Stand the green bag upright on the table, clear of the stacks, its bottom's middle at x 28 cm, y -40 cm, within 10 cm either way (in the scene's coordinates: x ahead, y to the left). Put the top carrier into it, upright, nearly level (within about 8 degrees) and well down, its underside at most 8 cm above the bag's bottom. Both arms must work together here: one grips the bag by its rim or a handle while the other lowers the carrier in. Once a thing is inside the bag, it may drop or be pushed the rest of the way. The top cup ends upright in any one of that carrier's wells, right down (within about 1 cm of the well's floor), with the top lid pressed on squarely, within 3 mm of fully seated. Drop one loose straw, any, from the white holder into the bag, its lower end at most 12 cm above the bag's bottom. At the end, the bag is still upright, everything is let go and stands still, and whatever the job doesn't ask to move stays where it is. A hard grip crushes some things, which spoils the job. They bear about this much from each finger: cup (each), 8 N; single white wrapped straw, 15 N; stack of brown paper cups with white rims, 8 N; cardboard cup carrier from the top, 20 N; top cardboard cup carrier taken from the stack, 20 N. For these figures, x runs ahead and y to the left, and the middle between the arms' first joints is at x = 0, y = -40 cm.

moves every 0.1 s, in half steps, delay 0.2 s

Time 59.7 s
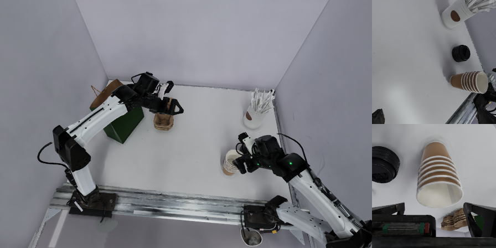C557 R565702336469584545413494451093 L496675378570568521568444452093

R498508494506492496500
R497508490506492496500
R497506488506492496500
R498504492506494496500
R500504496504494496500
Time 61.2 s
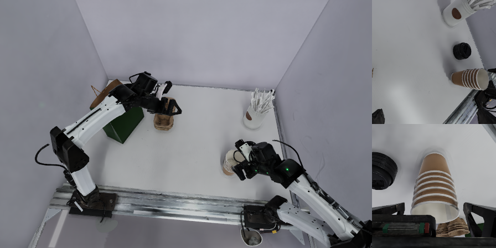C557 R565710333470585543416498445093 L492673375569569521569446452093

R474492536508500506500 L338408438530492524500
R481488525508502506500 L323436457530492528500
R485480519510502507500 L315482491525492541486
R489480515508502507500 L315514515519494549486
R489482513508502506500 L334548544515498553481
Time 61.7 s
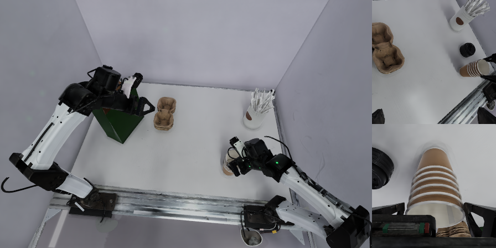C557 R561713338471586542416499445093 L464651364562569538576461447091

R491484513506502506500 L349574561511502551490
R493484510506502506500 L380582563509506546484
R494486508504502506500 L400588564506508540490
R496488506 L433570556506508532494
R498492504 L451548549509508523500
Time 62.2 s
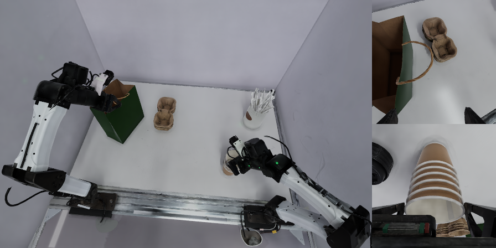C557 R560712339470584545417499445093 L433659375539579548586486452064

R498494504 L474526534511506515500
R498496502 L487514521509506509500
R498496502 L495510510504504506500
L496508506
L496508506
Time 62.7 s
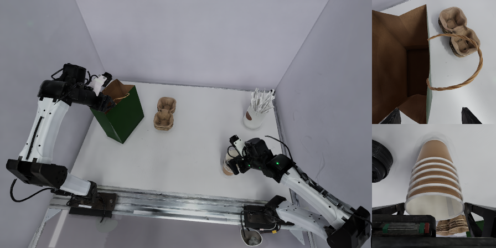C557 R560711340469583546416499446093 L425667381532581548586497448061

L496508506
L498510504
L498510502
L498506500
hold
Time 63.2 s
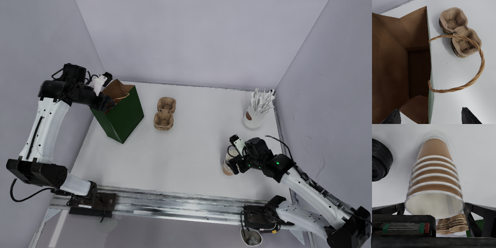C557 R560710340469583546416499446093 L425667381532581549585498448061

hold
hold
R500500500500500498495 L500518502494500502500
R500500500500500498495 L500536506486500505500
L500552508476500505490
L502562508470502506490
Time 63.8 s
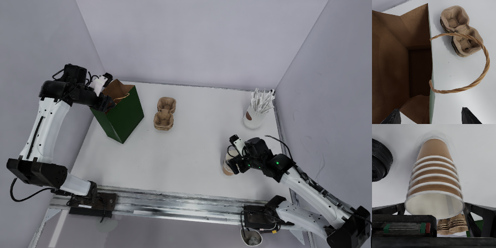C557 R560710340469583546416499446090 L425668382531582548585499448061

L502558500476502505493
L502544492486502503500
R502484498 L501532488
R502464498 L503530490
R502446498 L504510494
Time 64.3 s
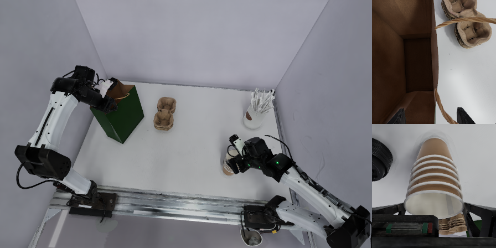C557 R560710340469583546416499446089 L425680384528589537586494449052

R504442496 L504494496506502500500
R507440490494500496500 L504484496508502500500
R509436487492500494500 L504484494506502500500
R509428487492500494500 L503486490504502500460
R511426485492500494500 L503488490502502500460
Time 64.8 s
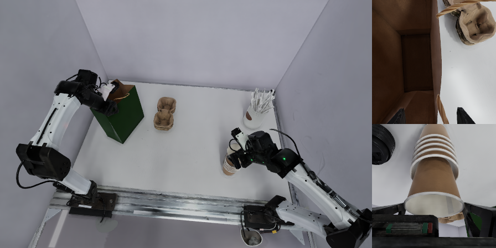C557 R559697342467581549416499446089 L425684384528589536586494449052

R513454483490500493500 L503490490502502500464
R513474509490504493500 L502494492500500500488
R512488535488508493500 L502500494
R509492544490508495500 L502502496
R508504560492508496500 L502502496
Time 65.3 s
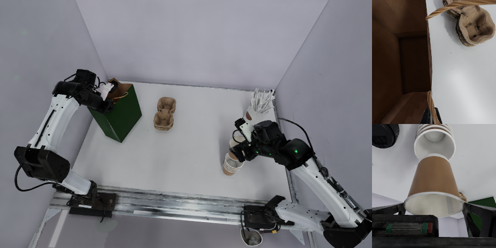C557 R558681343467580549416499446089 L424682384528588538586495448002

R504520564494506496500 L502502496
R502518572498506498500
R497530576502506502500
R493542577504504504500
R492552573506504504500
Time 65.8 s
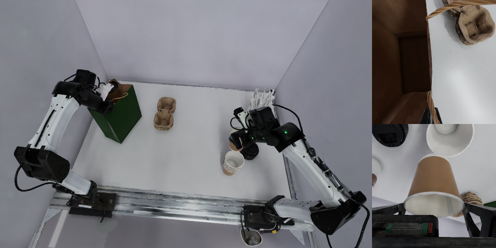C557 R560684356475585547411499454089 L424682383528589537586495448002

R492568569504504504500 L502486496506500498499
R494582564502504502500 L499472490510500497499
R496586562502506502500 L499460486514500497499
R496584560504506502500 L499456484516500497499
R496582558504506504500 L499460486516500497499
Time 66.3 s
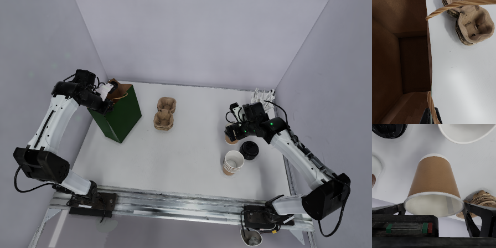C557 R559695369477584548409499459089 L424681383528588538586495448002

R497580556504508504500 L499466488512500497499
R501558542504506504500 L500480494508500498499
R502552536504506504500 L502490500
R504546530504506504500 L502496502
R506550528504506502500 L502498502
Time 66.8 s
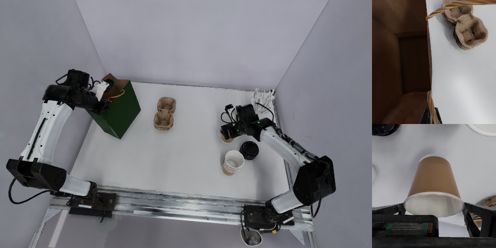C557 R558709378478584549408499461089 L424674380529584545585499448002

R505554522 L502498504
R505548518 L502498504
R507534514 L502498504
R509528509 L502498502
R510530507500504500500
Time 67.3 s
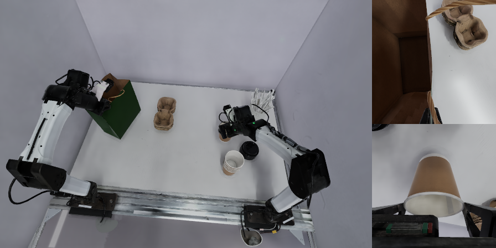C557 R557715383478583551407498463089 L424674380529584546585499448002

R510534505 L502498502
R512538505496504500500 L502498502
R512540503496506500500
R512532501
R510526497
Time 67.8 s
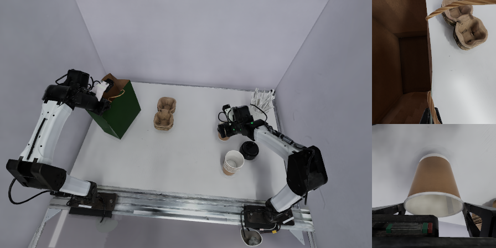C557 R557718385478583552407498463089 L424674380529584546585499448002

R510522495
R512520495
R512522493
R510520493
R506510498
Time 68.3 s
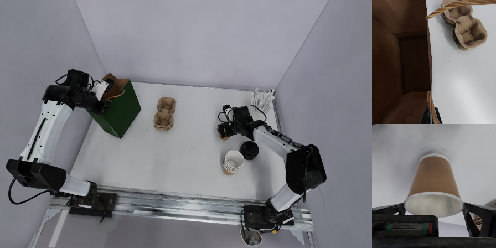C557 R557719386478583552407498465089 L424674380529584546585498448002

hold
hold
hold
hold
hold
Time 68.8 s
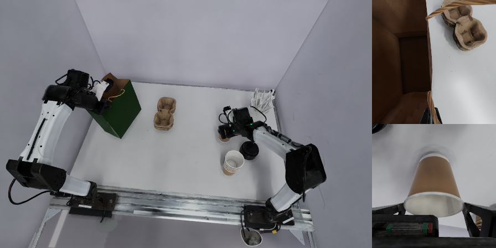C557 R558721385479583551406498465089 L424674380529584546585499448002

L515486491502508498499
L533470480504518496499
L552452467508528494499
L564436458509534491499
L563428454511536491499
L563430450511538489499
L565438448509540489499
L559450450507538492499
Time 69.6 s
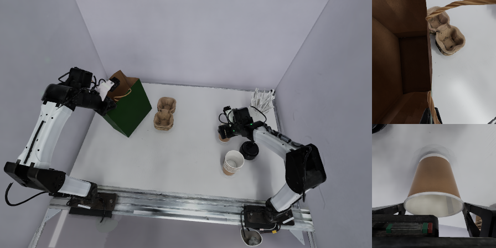C557 R558721385479583551406498465089 L434666375541580545577497436002

L563452448509542491499
L567454448511544491499
L555460455509538491499
L559460452511542491499
L563462450511546489499
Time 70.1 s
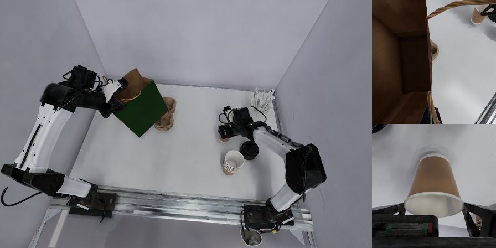C557 R558721385479583551406498465089 L446658366555575537560496420002

L552470459511538491499
L557478454506538500499
L561486454503536510499
L565490454501536514499
L566514458499534520499
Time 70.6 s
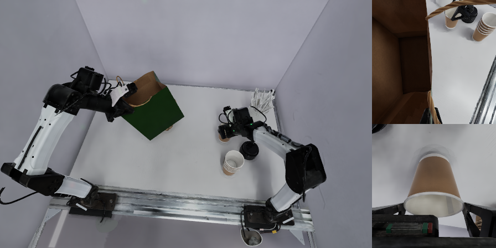C557 R558721385479583551406498465089 L457654358566571527541497409002

L556538461495532524499
L548540465497528524499
L546546467499530524499
L546550469501530524499
L546552469501532522499
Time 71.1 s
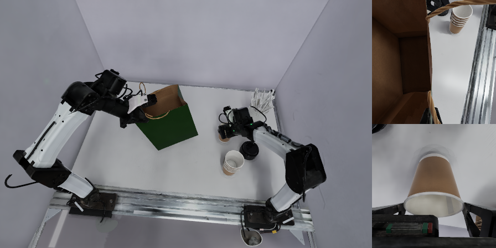C557 R558721385479583551406498465089 L471656348564576510519497402002

L548558469501532524499
L550562471501534524499
L546560471501532524499
R500508500 L540560473501532522499
R500514500 L533552480501528520499
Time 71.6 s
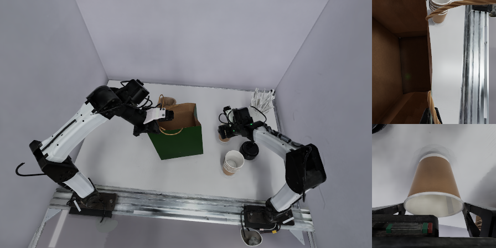C557 R558721385479583551406498465089 L482666340556583496500496400002

R500518500 L521540487503524516499
R500524500502498500500 L514536493503516512499
R502526500 L506534496504512508499
R500526502504500502500 L502534498504508506499
R498518504 L502534498502506506499
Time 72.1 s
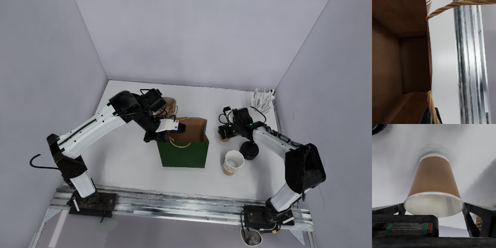C557 R558723385479583551406498466089 L488675335548587488487494401002

R496516506 L500522500504506504499
R498514506 L500514502506504500499
R498516504 L498516502506504500499
R498518502 L494516500506504502499
R498518502504498502500 L496512502506504500499
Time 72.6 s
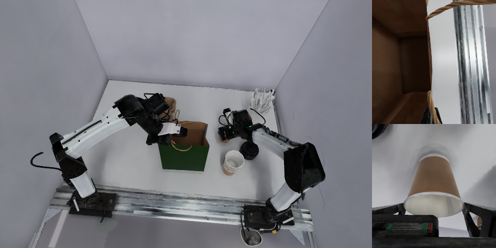C557 R559725385479583552406498466089 L489681335546588486486492401002

R498516502 L496504502506504500499
R498512502 L496502502506504500499
R496508502 L498502502506504502499
R496506502 L496502502504504502499
R496506500 L496502502504504502499
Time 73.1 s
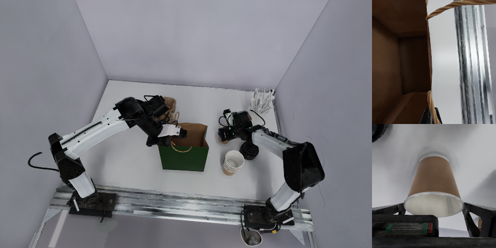C557 R559727385479582552406498466089 L489683335546588487485493401002

R498508500 L496504502504504502499
R498506500 L496502502504504502499
R496504500 L496502502
R498504498 L496502502
R498504498 L496504502
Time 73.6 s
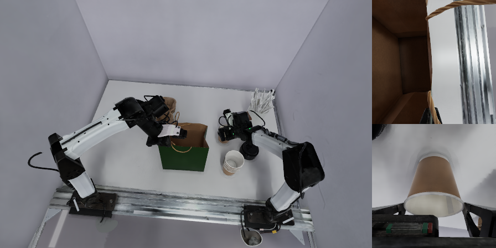C557 R559727386478582554406498466089 L489683335546588487485493401002

R500504496 L496502502
R500504496 L496502500
R500504496 L496502500
R500504496 L496502500
R500504496
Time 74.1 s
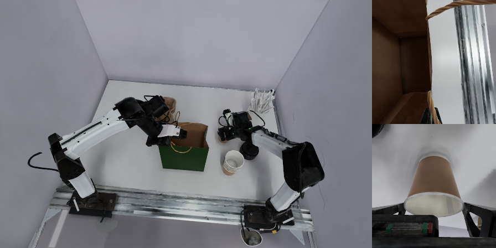C557 R559727386478581554406498465089 L489683335546588487483495402002

R500504496
R500504496498500500504 L498502500500498502540
R500504496 L498502500500498502540
L500502498498498500533
R500496502 L502498496496500498505
R498492502 L502498494
R498492502 L504494496
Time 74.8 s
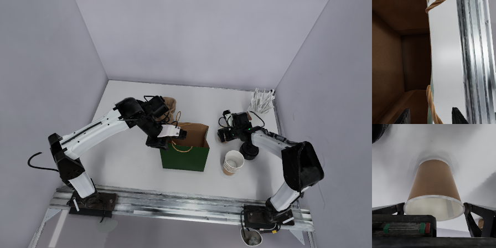C557 R559729386479582553406498465092 L488684336545589489484496401043

R498492502 L504496496
R498492502 L504496496
R498492502 L502496496
R498492502 L502496496
R498492502 L498472498500500492510
R498492502 L492446500503500486510
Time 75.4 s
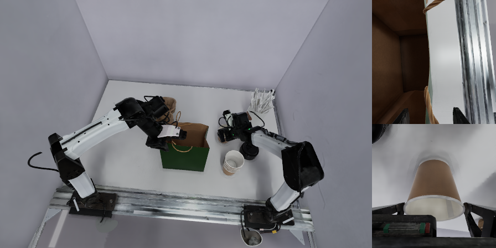C557 R559729385479582553406498465092 L488684335545588488483495402044

R505480484 L473422520505488480506
R512466465 L456404535507476476500
R511442443506492502500 L432416564507456478507
R510426429512486501500 L421438581503444482507
R497402416520470499500 L427472593497438488505
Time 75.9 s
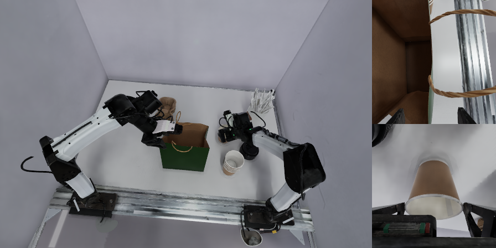C557 R560726383478582553406498465092 L485674337554584492488498401054

R486388407526458494500 L438504604494434492500
R474376397530448492500 L457532615490432499500
R465372392531442490500 L465544624490430503500
R463384392529442488500 L470550636492428504500
R460394398529442486500 L475562646493426508500
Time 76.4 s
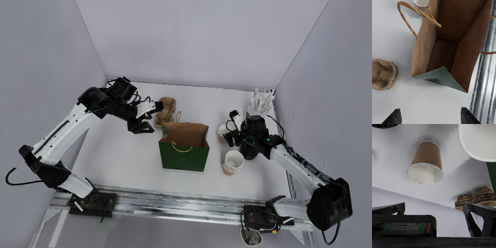C557 R559700369467570563414505450092 L472669353559580512524496403060

R450398409531442488500 L483584655491424509500
R443398417533440490500 L492594659491424511500
R435412426535440490490 L501596652493424508507
R430420432537442490490 L505594644494424508507
R420434441537442490483 L512586639498422506514
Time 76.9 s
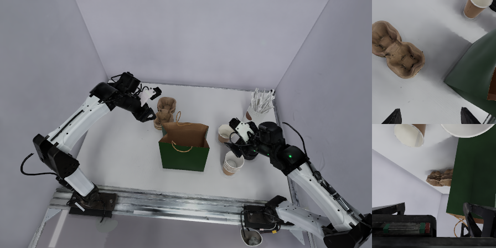C557 R550677351447557563436522426090 L470681376548584527560491420061

R415440447540442492489 L518576639502420506510
R409446455542444495484 L529578641504420506515
R401452460544444497490 L532588638504420506509
R398454464548442499481 L533588622502426506515
R396454466550442503487 L531584606502434506510
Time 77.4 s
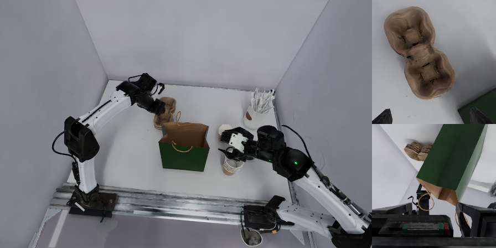C557 R535666337429549551467541415066 L474700399529589535587490452081

R394468464542454505492 L521562581504446506506
R391480459535466508500 L508546560502456508500
R409488459525480509500 L494526534502468508500
R430500476517494509500 L489514521502478508500
R462506498510504507500 L485512509503486510500
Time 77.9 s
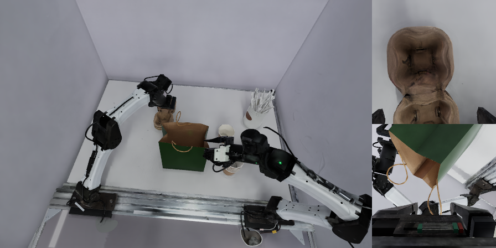C557 R516665326416543534496557418051 L481714416517589541598490481092

R479506511508508506500 L486510507503490510500
R487500515506508506500 L489508509505492510500
R489496511504506506500 L491508509504492508500
R488500507502504504500 L493508508504494508500
R488502505 L496508506502496506500
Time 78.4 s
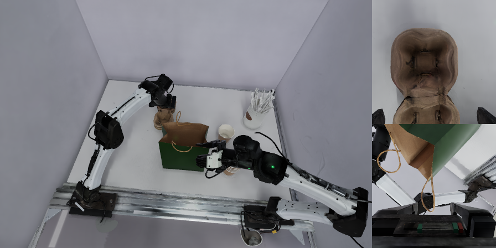C557 R511665324415540535496561421051 L480715417514590542599491486092

R490504505 L498508506
R494504504 L498504502
R498502502
hold
hold
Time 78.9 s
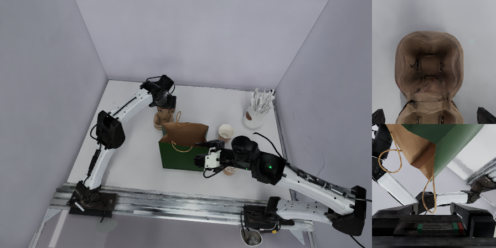C557 R509666325415538536494562422051 L479716418510589544599494488092

hold
hold
R486506501504500500500 L502516500496500500500
R474512502508500500500 L502532500494500502500
R460518508508500500500 L502550500490500505500
R457518515508500500500 L504560500488500507500
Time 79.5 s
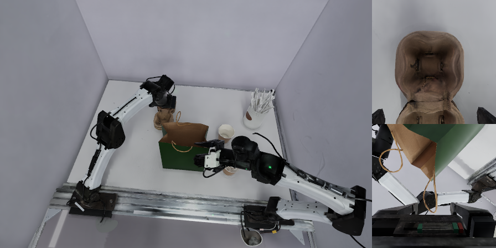C557 R509665325415538537494562422051 L479716418510590543599495489092

R469508518506502500500 L504550500490500505500
R475498516506502502500 L502540498492500504500
R481490511506500504500 L502530496494500502500
R483486511506500506500 L502526498
R483484509506500504500 L502530498494500502500
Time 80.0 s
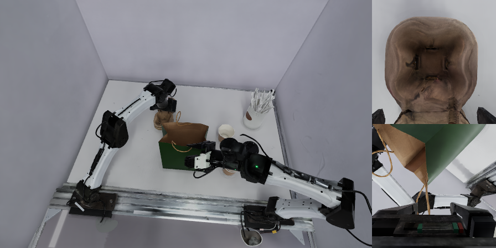C557 R502671326416539537495563422051 L479725418506592538599498489092

R488482507506500504500 L502530498
R492482504506500504500 L502534498494500502500
R494476504506498504500 L502530498
R496476504506498504500 L502526498496500502500
R496478504504498504500 L502526498
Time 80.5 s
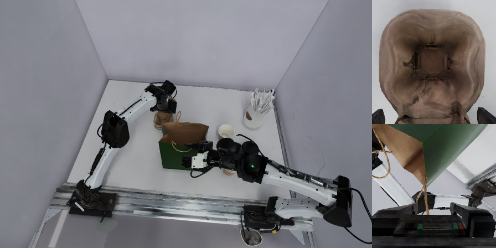C557 R500672327416539538495563423051 L479728418505593537599499489092

R496478504504498504460 L502526498
R496478504504500504460 L502522498
R498480504504500504464 L502520498
R500488504504500502488 L502518498
R500496502 L502518498
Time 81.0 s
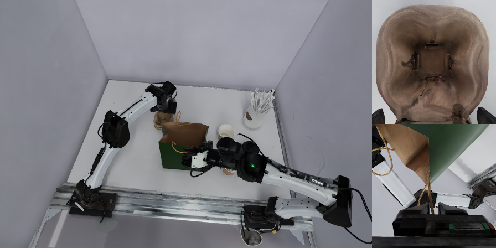C557 R500670327415538538494564423008 L479729418505593536599500489092

L502518498
L502518498
L502512498
L502504500
hold
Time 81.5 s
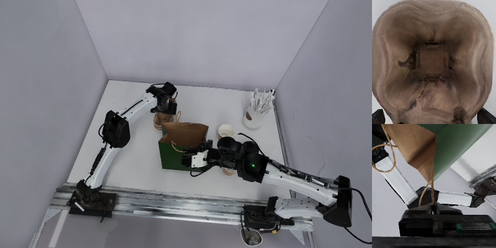C557 R500669327415537538494565424003 L479732417504594535599500489092

L500496502
L500496500
L500496500
hold
L500496500
L500496500
L500496500
L500496500
L500496500
L500496500
L500496500
L500496500
L500496500
L500496500
L500496500
L500496500498500500488
L500496500498500500488
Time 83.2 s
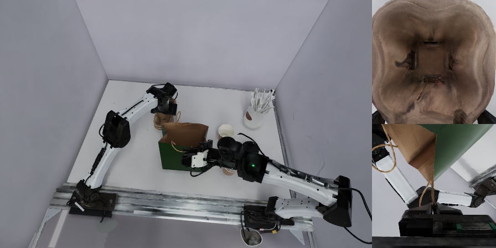C557 R500669327415537538494565424003 L479732417504594535599500489092

L500496500500500500492
hold
L500504500
L498504500
L500504500
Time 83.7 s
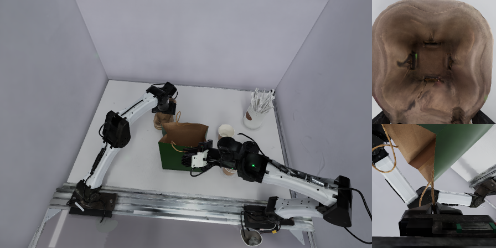C557 R500669327415537538494565424003 L479731417504594535599500489081

L500504500
L500504500
hold
L500504500
L500504500
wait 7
L500498500500500500495
L500498500500500500495
hold
hold
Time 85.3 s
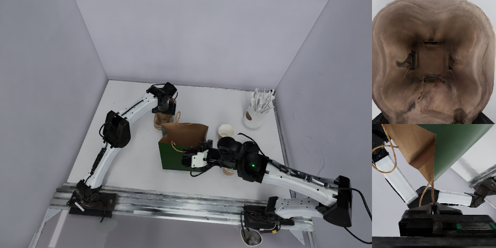C557 R500669327415537538494565424003 L479732417504594535599500489079

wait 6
L502476502504500496500
L502454504508500494500
L504416506513500489500
L504380508519500485500
L506332494527510478500
L507290482532518474500
L505272454534536474500
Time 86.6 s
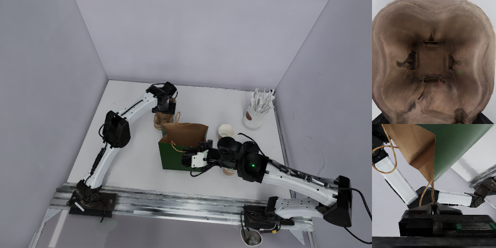C557 R500669327415537538494565424003 L479729417505593536599499489078

L506280436533550476500
L507306419529562480500
L511326413527568482500
L512344407525572484500
L510352401523572487500
